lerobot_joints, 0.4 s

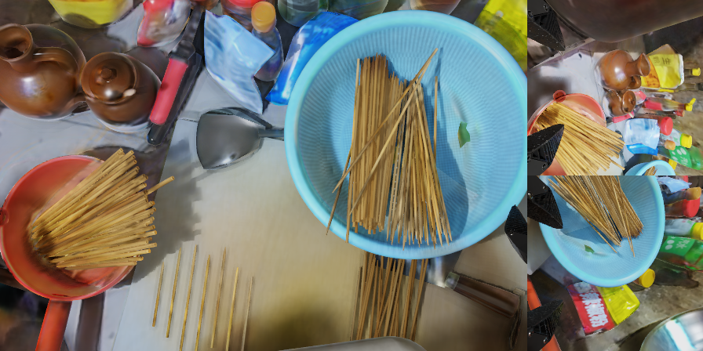R joints 16 -29 -6 -154 27 74 55, 400 -291 218, 69 19 -70, 52 -80 30, 92. L joints 33 7 60 -139 0 45 -76, 265 451 210, 74 -29 -60, -36 -93 1, 92. Camera 152 30 1093, 24 3 -97, 12 -99 0
{"right_j1.pos": 15.9, "right_j2.pos": -29.5, "right_j3.pos": -6.3, "right_j4.pos": -153.7, "right_j5.pos": 26.8, "right_j6.pos": 74.3, "right_j7.pos": 54.8, "right_grip.pos": 100, "left_j1.pos": 33.2, "left_j2.pos": 7.5, "left_j3.pos": 59.9, "left_j4.pos": -139.0, "left_j5.pos": -0.1, "left_j6.pos": 44.7, "left_j7.pos": -75.8, "left_grip.pos": 100}

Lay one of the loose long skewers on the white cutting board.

{"right_j1.pos": 3.1, "right_j2.pos": -45.3, "right_j3.pos": 14.0, "right_j4.pos": -151.7, "right_j5.pos": 33.0, "right_j6.pos": 79.6, "right_j7.pos": 56.8, "right_grip.pos": 100, "left_j1.pos": 33.2, "left_j2.pos": 7.5, "left_j3.pos": 59.9, "left_j4.pos": -139.0, "left_j5.pos": -0.1, "left_j6.pos": 44.7, "left_j7.pos": -75.8, "left_grip.pos": 100}
